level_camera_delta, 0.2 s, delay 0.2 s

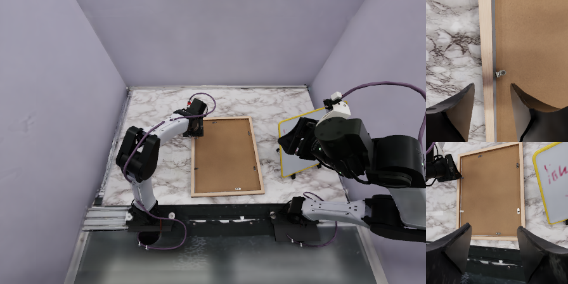R 229 466 269, -22 55 81, 94 33 3, 60. L -96 795 497, -4 87 49, 100 1 5, 47. Camera 853, 0 87 49, 100 0 0

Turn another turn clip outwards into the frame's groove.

R500500500500500500501 L499518509499501499501
